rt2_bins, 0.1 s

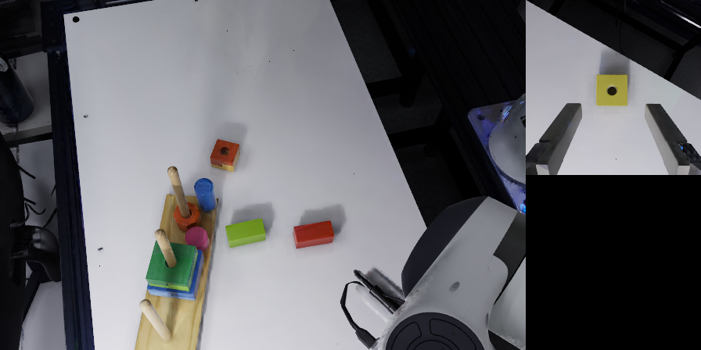R 322 265 106, -35 -20 -92, -51 86 0, 69. Camera 575 371 815, -12 -47 -87, -97 24 0

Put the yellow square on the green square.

0 128 128 128 128 128 128 28
